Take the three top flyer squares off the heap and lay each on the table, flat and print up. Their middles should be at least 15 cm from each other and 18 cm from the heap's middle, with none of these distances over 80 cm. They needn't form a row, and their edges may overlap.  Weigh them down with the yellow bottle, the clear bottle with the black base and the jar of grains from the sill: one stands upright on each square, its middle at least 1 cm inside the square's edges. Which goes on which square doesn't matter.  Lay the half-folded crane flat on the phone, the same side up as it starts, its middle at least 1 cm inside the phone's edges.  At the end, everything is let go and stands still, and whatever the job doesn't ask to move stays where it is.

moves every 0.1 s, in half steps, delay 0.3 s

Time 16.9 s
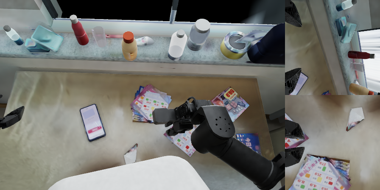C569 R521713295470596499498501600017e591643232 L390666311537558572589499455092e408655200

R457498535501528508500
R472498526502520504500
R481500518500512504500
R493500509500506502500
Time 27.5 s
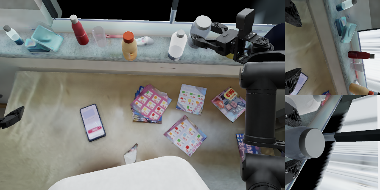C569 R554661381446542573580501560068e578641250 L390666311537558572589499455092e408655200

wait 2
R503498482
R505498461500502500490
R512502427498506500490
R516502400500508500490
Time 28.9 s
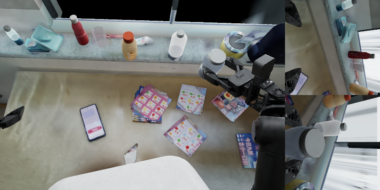C569 R566664341459542581589499546068e579655210 L390666311537558572589499455092e408655200

R596596468496532500490
R594592471498532500490
R584588471496530502490e498496468
R574578474496526502490e510494473
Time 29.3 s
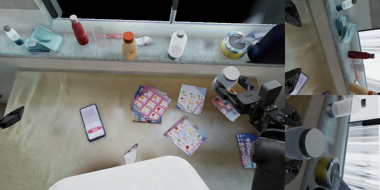C569 R585681335478541588597499525068e573657198 L390666311537558572589499455092e408655200

R554564478498516500490
R539556483498512500490
R523552490498508500490
R515546493498506500490e522492494
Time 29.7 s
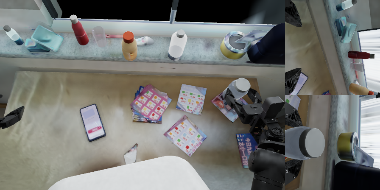C569 R600695331493542591600500507068e571657194 L390666311537558572589499455092e408655200

R506538498e530490494
R500534496
R496524496498498500525
R500510498500500500525
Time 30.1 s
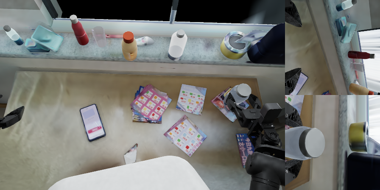C569 R604703330498542591600500502068e572657193 L390666311537558572589499455092e408655200

R502500500500500500523
R502506498498500500511
R500504498
hold
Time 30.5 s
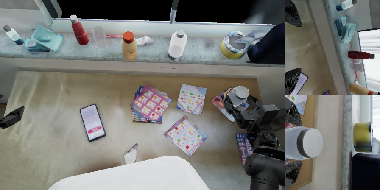C569 R603706330497542591600500503086e573657193 L390666311537558572589499455092e408655200

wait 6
R501488482
R501476462
R498458444
R491448435e512472423
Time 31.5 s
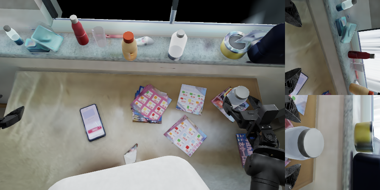C569 R603705329497543590600500503093e574656190 L390666311537558572589499455092e408655200

R459442467500498500500e514476445
R434446499500494498500
R398434532502490500495
R389432543502490502495
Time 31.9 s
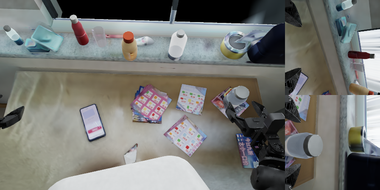C569 R601697320498543590600500503093e574654182 L390666311537558572589499455092e408655200

R380422554504488502494
R382424553504490500500e504514552
R382422555504490500495e501516564
R380422554504488502500
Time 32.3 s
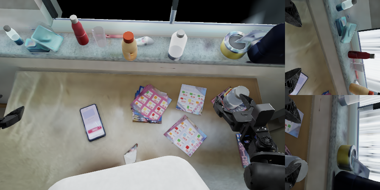C569 R579684326492544589600500509088e574654184 L390666311537558572589499455092e408655200

R384422555504490502495
R388426551504490502500
R405434544504492502500
R425444536504494502500
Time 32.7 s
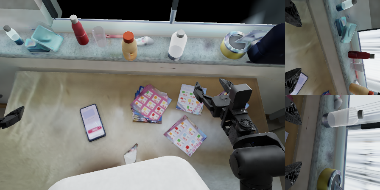C569 R557672335487544589599500515083e572657197 L390666311537558572589499455092e408655200

R448460526504496502500e500498548
R465472519e509496533
R487490509
R492496505
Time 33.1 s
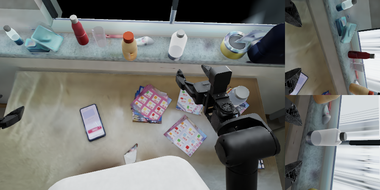C569 R541661342482542589598501519081e568659210 L390666311537558572589499455092e408655200

hold
hold
hold
R495504516
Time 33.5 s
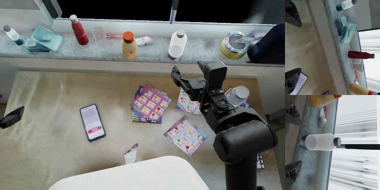C569 R539660343482542589598500520081e569659214 L390666311537558572589499455092e408655200

R491508533
R486510553
R483512566500498500500e507488558
R483508568e509484562
R489502565
R487498561
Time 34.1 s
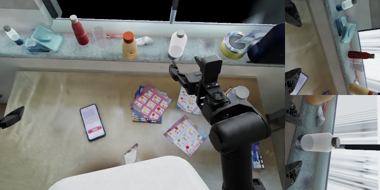C569 R537662352482542589598501520081e568658220 L390666311537558572589499455092e408655200

R486496557
R489496543
R492496529e514486529
R495498514500500500460e517490515
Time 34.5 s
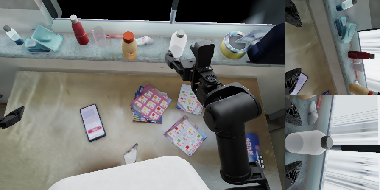C569 R535663363482543589598500520081e568655230 L390666311537558572589499455092e408655200

R502500506500500498460
R500498502500500500460
R500500500500500500460
R500500500500500500460
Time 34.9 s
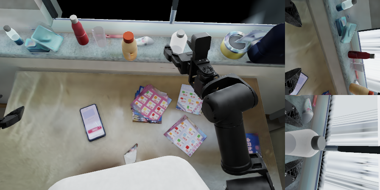C569 R534663368482542589598500520058e569653235 L390666311537558572589499455092e408655200

R500500500500500500460
R500488500
R500474500
R502468502
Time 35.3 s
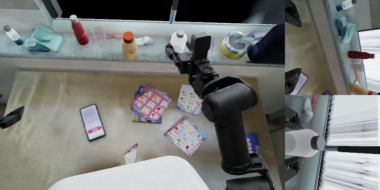C569 R533663368482542589598500520058e569653235 L390666311537558572589499455092e408655200

R500466504
R500480502e513494507
R498488502e514494503
R502494504
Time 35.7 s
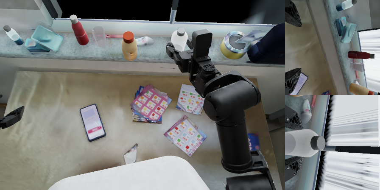C569 R534660368482543588598500520058e570652236 L390666311537558572589499455092e408655200

hold
R500494502
R500494500
R500496500
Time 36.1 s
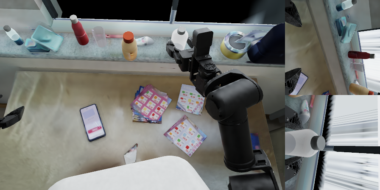C569 R534659368482543588598500520058e571651237 L390666311537558572589499455092e408655200

hold
hold
hold
R503498482
R505498463
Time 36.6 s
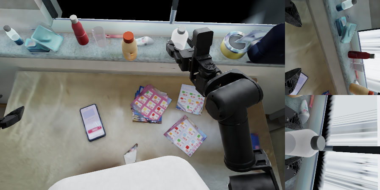C569 R534658368482543589598500520058e571652236 L390666311537558572589499455092e408655200

R509502429
R513504405
R522526400
R535548405
R549586428
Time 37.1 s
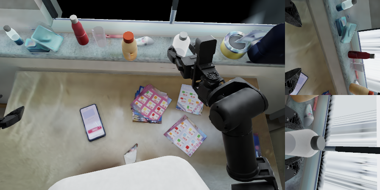C569 R534657358481542589598500520058e573654229 L390666311537558572589499455092e408655200

R557608453
R563626465
R562628467
R556612472
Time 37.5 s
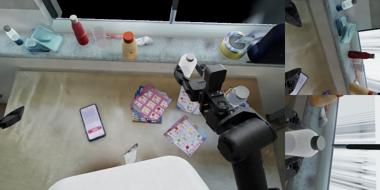C569 R541666343481540590598500521058e579655209 L390666311537558572589499455092e408655200

R550602474
R535578483e488502477
R525566486e483506485
R511550491
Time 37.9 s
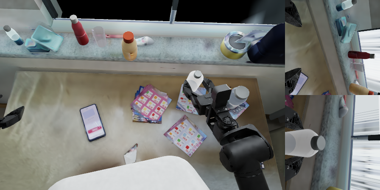C569 R553689338481541589598500521058e583653197 L390666311537558572589499455092e408655200

R511548493
R504542494
R500536496
R496520498500500500524
